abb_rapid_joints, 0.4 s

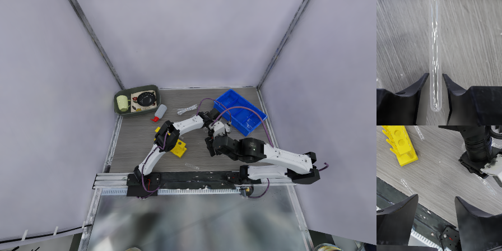R joints 75 55 66 -60 33 32, 129 -106 257, 66 40 -64, 52 -86 0, 59. L joints -53 137 113 -39 31 46, 274 -173 43, -18 -62 -76, -96 29 -1, 18. Camera -165 6 966, 50 2 -87, -1 -100 -3
T_ROB_R: MoveAbsJ [75.3,55.5,66.2,-60.3,32.7,32.2], vmax, fine, tool0;
T_ROB_R: g_MoveTo 59.0;
T_ROB_L: MoveAbsJ [-53.3,137.2,113.3,-38.5,31.1,45.8], vmax, fine, tool0;
T_ROB_L: g_MoveTo 18.3;

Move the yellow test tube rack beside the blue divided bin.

T_ROB_R: g_MoveTo 57.9;
T_ROB_L: MoveAbsJ [-49.4,124.2,102.5,-37.5,31.0,40.2], vmax, fine, tool0;
T_ROB_L: g_MoveTo 0.0;
